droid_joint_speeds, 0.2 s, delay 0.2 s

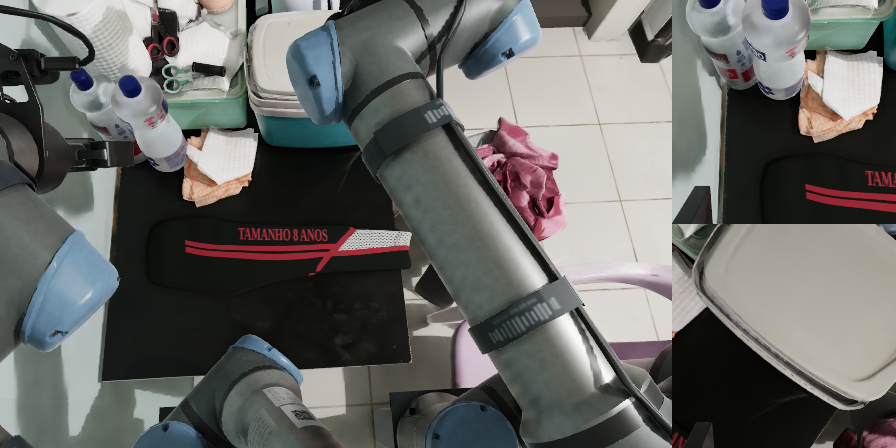R joints -64 -88 -90 -73 93 -14, 554 -76 401, 29 18 -94, 63 -78 4, 87. L joints -45 -52 -111 -85 71 41, 365 265 429, 47 1 -88, -1 -100 -2, 88. Camera 67 -6 975, 34 -4 -94, -6 -100 2

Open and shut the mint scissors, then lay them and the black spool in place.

[0.18, -0.83, 0.54, 0.10, 0.25, -0.72, 0.00, 0.00, 0.00, 0.00, 0.00, 0.00, 0.00, 0.00]
